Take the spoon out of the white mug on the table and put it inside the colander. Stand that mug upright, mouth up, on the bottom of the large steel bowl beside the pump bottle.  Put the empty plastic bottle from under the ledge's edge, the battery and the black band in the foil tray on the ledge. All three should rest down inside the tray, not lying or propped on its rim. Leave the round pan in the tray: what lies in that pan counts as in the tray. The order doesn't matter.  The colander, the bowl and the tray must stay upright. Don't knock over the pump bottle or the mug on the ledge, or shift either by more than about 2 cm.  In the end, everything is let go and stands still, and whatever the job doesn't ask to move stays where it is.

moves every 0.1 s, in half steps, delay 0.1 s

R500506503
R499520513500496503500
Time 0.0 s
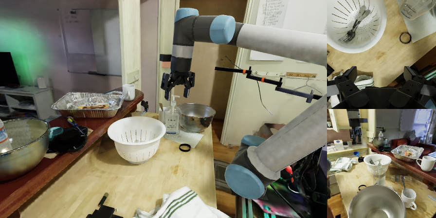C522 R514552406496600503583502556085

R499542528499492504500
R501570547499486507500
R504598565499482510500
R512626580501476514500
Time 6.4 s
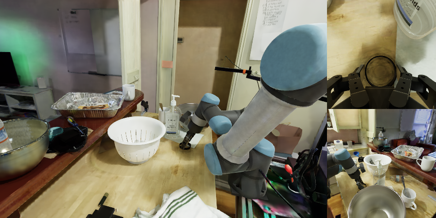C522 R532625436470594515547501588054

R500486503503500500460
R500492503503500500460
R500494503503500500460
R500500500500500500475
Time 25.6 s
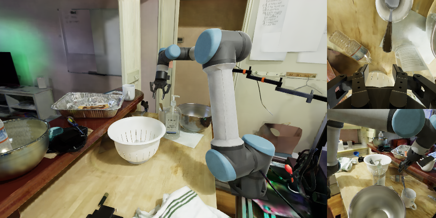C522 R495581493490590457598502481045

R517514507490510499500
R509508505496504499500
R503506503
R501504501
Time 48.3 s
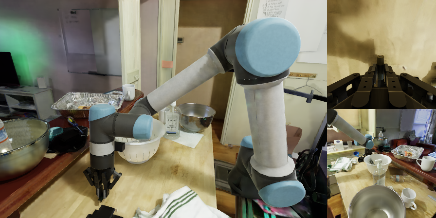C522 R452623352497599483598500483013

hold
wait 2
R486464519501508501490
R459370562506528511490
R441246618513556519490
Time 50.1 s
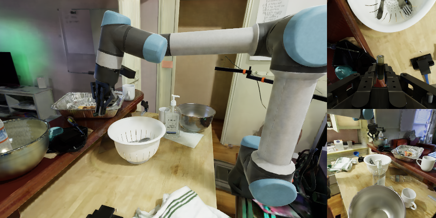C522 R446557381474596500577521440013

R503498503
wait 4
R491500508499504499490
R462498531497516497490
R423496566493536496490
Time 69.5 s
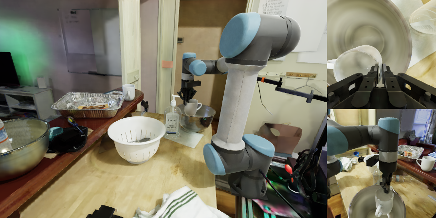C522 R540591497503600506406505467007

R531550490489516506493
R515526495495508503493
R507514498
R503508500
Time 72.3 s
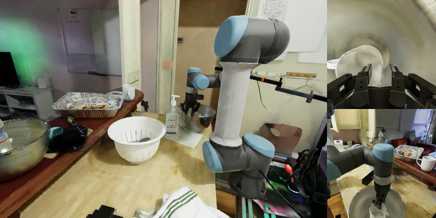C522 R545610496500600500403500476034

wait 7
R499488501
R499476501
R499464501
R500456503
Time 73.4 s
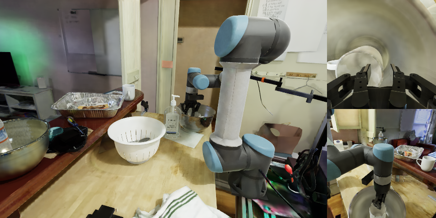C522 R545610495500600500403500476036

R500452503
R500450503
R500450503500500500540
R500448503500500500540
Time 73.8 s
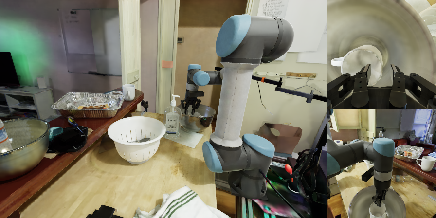C522 R545604495500600500403500476036

R500448503500500500540
R500448503500500500540
R500448503500500500534
R501448501500500500520
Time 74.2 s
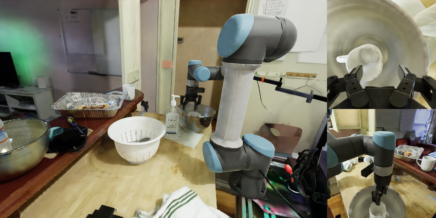C522 R545599495500600500403500476071

R501448501500500500509
R501448501500500500509
R500448503
R500448503
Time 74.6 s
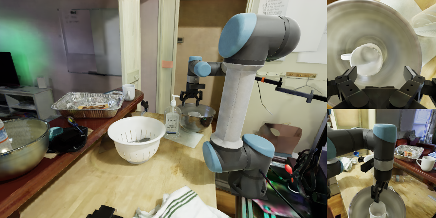C522 R545593495500600500403500476085

R500448503
R500448503
R500460503
R500472503
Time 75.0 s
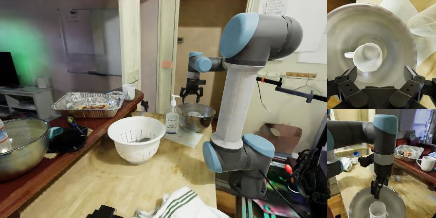C522 R545587495500600499403500476085

R500482503
R500490503
R501494501
hold
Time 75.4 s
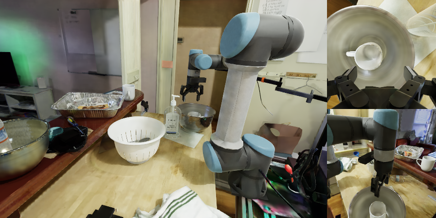C522 R545584495500600500403500476085

hold
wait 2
R456510498496490504500
R357528486482470514500
R261548462469450523500
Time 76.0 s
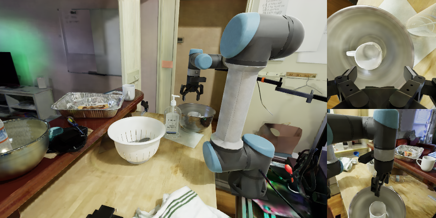C522 R544584495499600499403499475085

R279544463470454522500
R285546454471454520500
R352534462480468514500
R405522472486480509500
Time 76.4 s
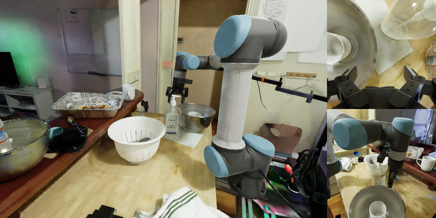C522 R519589492492599487410487458085

R446514482493488505500
R472508489496494502500
R486506495
R493506496
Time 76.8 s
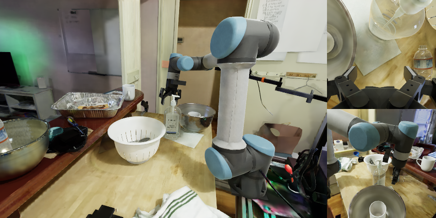C522 R510590489490598483414483453085

R496504499
hold
hold
hold
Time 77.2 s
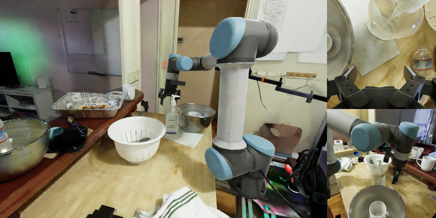C522 R509591489490598482414483452085

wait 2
R446526495499498501500
R321590467496490507500
R200658419491482510500
R225646422492482509500
R286616431493486507500
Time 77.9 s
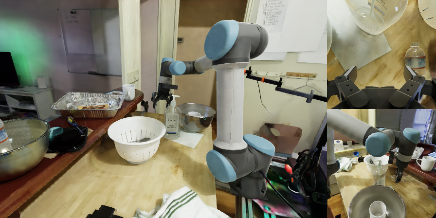C522 R493599486489597480416480450085

R318606422495488506500
R380572445496492504500
R418550460497496503500
R452528476
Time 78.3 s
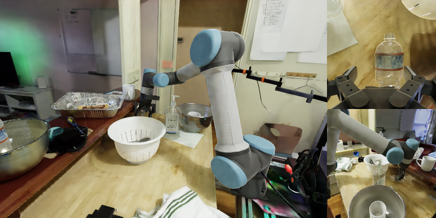C522 R469613478488597477419477446085

R475514489
R487506494
R494502498
hold
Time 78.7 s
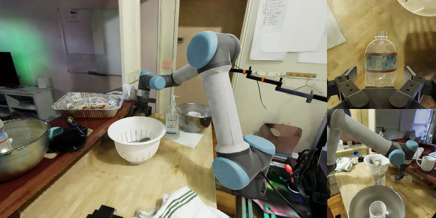C522 R465615475487596476420476445085

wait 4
R501510499
R498518496
R497528495
R497536492500502500500
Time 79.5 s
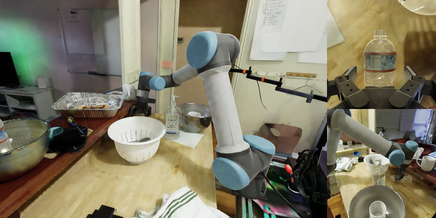C522 R464616475487596477420476445085

R497540492
R496542489
R496542489
R496542489
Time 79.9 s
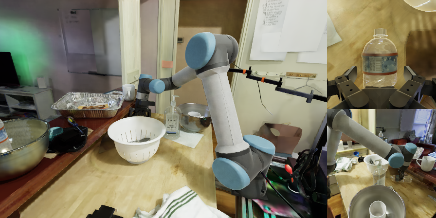C522 R464620475487596477419476446085

R496536489
R496536489
R498534490
R498532490
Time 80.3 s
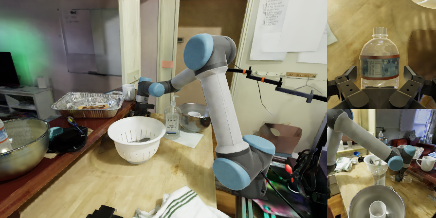C522 R463624474486596477419476446085

R499528492
R499522492
R499518492
R501514493
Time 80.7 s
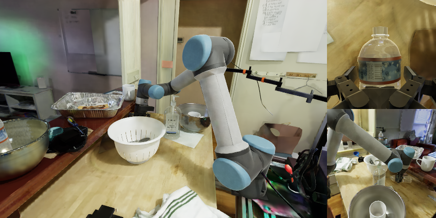C522 R463627473486596477419476446085

R501512493
R501508496499502499460
R501506496499502499460
R501506496499502499460
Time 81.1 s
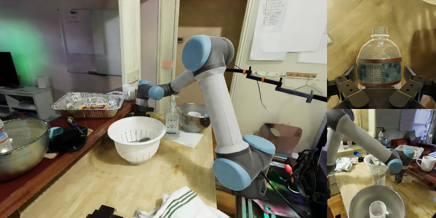C522 R462628473486596477419476446085

R501504496
R503504497500500500460
R503504497500500500460
R503504497500500500460
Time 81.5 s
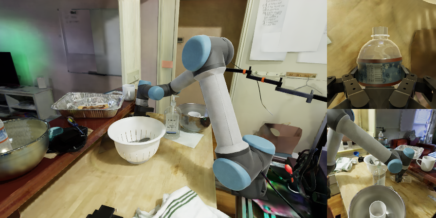C522 R462628473486596477419476447067

R503502497500500500460
R503502497
R503502497
R503502497
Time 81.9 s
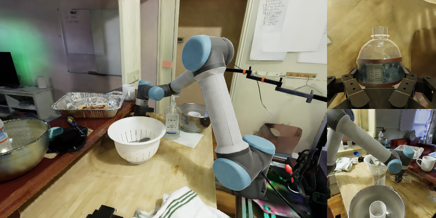C522 R462628473486596477419476447067

hold
R503494497
R503486497
R503478497
R501472499
R500466500
R500462503
R500466503
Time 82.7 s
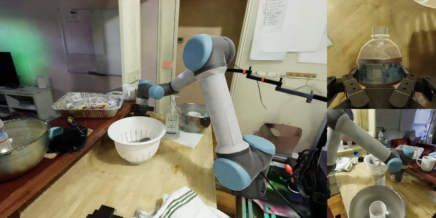C522 R463626472487596477419476447067

R500474503
R499480504
R499486504
R499488504
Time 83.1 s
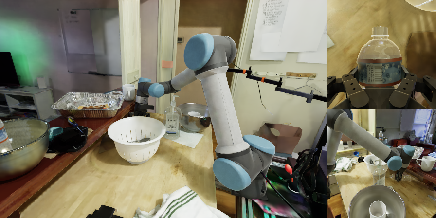C522 R463624472487596476419476447067

R499488504
R499490504
R499492504
R499496501
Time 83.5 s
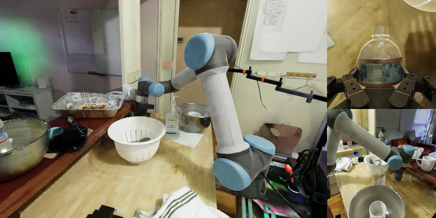C522 R463623472487596477419476447067

hold
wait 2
R504494501496504499490
R510470504491520498490
R522434509483540495490
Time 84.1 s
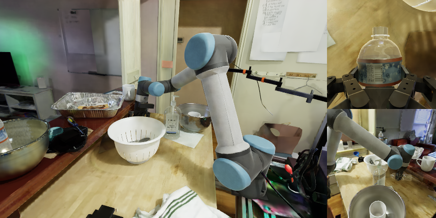C522 R463622472486596477419476447067

R533394511474564493490
R545358513465586491490
R555332511460600488490
R560320505457606486490
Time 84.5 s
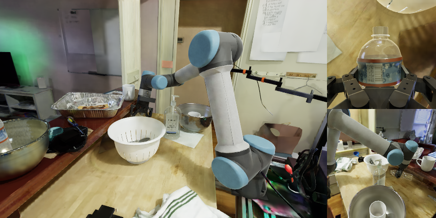C522 R466611474483594471408474470067

R559322499455604484490
R555342495459592486490
R542376495467572489490
R528418495477548493490
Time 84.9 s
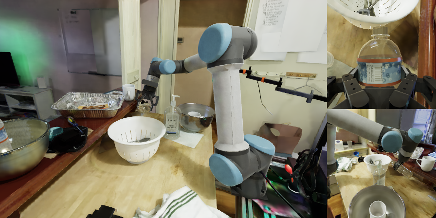C522 R473591474475590464403478514067

R517452496486528495490
R507474498491514498490
R504488498496506499490
R501494499
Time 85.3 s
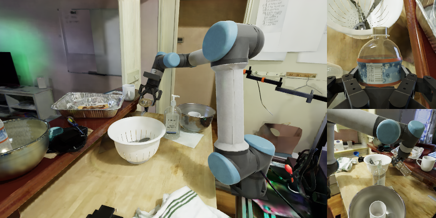C522 R476583474471588462406482530067

hold
hold
hold
R496498502501502499490
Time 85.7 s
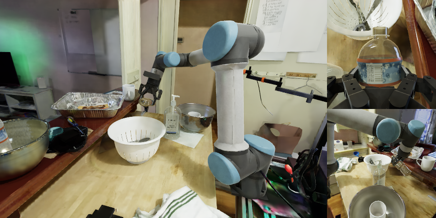C522 R476582473471587461407483531067

R483488501504506493490
R466474502506512487490
R443458501511520478490
R420442496515528471490
R402426491521536468490
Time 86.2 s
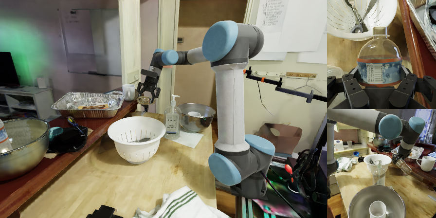C522 R473579474473590465407486535067

R386412484523542467490
R377402476526548470490
R373396468530550475490
R377396464529550480490
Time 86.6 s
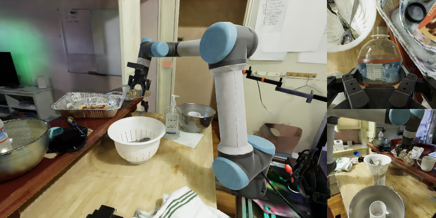C522 R460569472481595477413494550067

R388402460529548485490
R406416462525540490490
R429438469518532495490
R452462479511520496490
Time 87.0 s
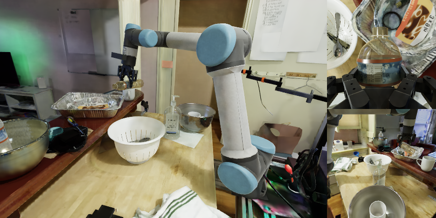C522 R447556468484598492424493565067

R472482486507512498490
R484494491504506498490
R491502495
R494504498
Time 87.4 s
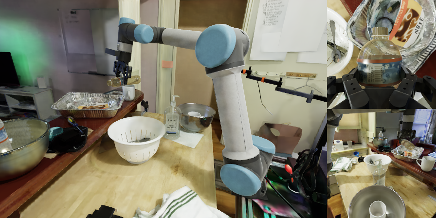C522 R443552466485599497429491570067

R494506500
R496506502
R497504500
hold
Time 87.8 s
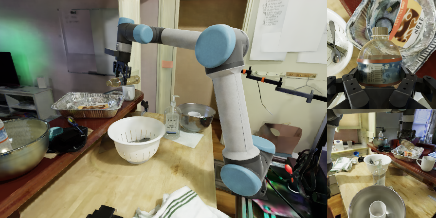C522 R442552466485599498429491570067

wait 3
R490504502
R459516501504508501490
R415534500509516502490
R366554491512528505490
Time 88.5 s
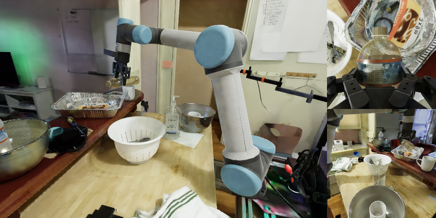C522 R440553466485599498430491571067

R325574481516536509490
R301586468518542513490
R296592456516542515490
R314586451516540515490
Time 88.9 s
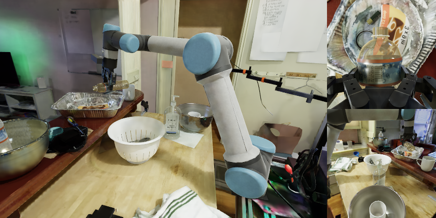C522 R422561464483598506440484579067

R353570455512532513490
R402548466508522509490
R442528478505512507490
R470514489503506503490
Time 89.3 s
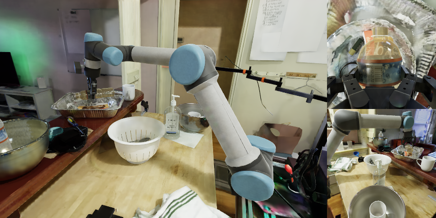C522 R403570459479597514453477585067

R486506495
R494504498
hold
hold
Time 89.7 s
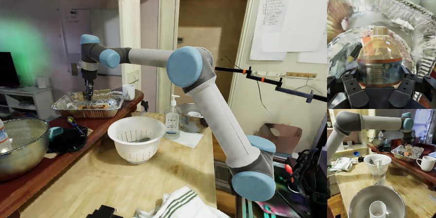C522 R400571458478596516454476586067

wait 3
R500506500
R500514500500496500490
R500520500500494500490
R499526499500492500490
R500530500499494499490
R500530500
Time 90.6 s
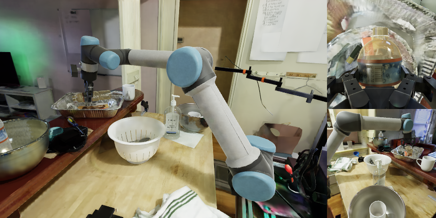C522 R400573458478596516453475585067

R501532501
R501532501
R501534501
R501536501
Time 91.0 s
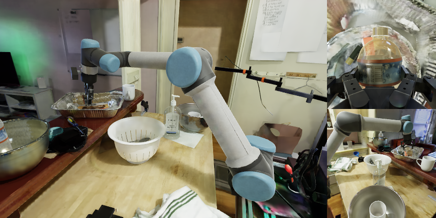C522 R400576458478596515452476584067

R501532501
R503530500
R503522500500500500518
R503516500500500500518
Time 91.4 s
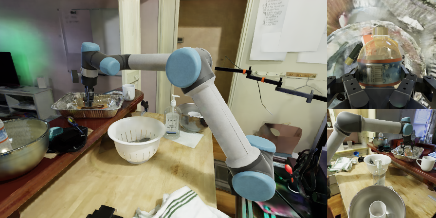C522 R400580458478596515452476584067

R503512500500500500518
R501506501500500500518
R504494501500500500514
R506482500
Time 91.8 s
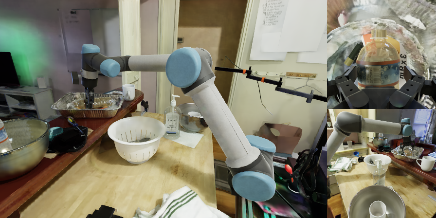C522 R400581458478596515452476584084

R506470500
R507462498
R507454498
R507450498
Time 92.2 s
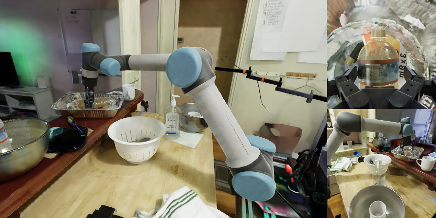C522 R400580458478596515452476584085

R505448497
R504448498
R504446498
R505446497
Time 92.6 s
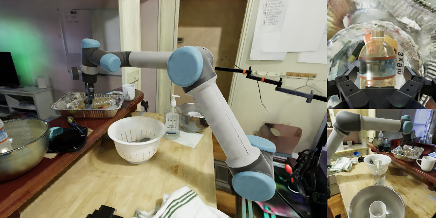C522 R401575457478596515452476584085

R504456498
R504466498
R503476500
R503482500
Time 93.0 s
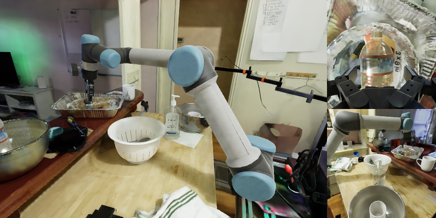C522 R401571457478596515452476584085

R503484500
R503486500
R501488501
R500490500
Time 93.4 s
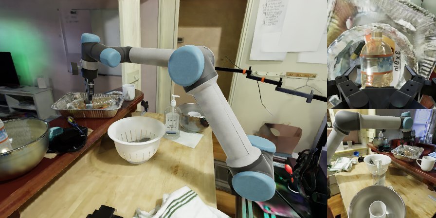C522 R401570457478596515452476584085

R500494500
hold
hold
hold
